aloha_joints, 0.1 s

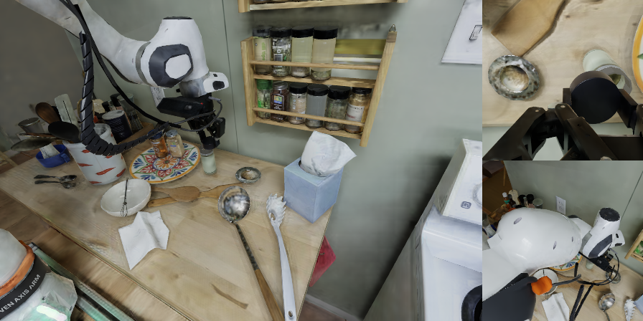R joints -51 7 39 -132 -5 143 -5, 534 -106 138, 9 -1 -100, 6 100 0, 49. Camera 32 -528 525, 68 43 -59, 48 -87 -8
[-0.883, 0.117, 0.686, -2.304, -0.095, 2.496, -0.093, 0.56]

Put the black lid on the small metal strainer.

[-0.924, 0.065, 0.642, -2.408, -0.086, 2.653, -0.029, 0.10]
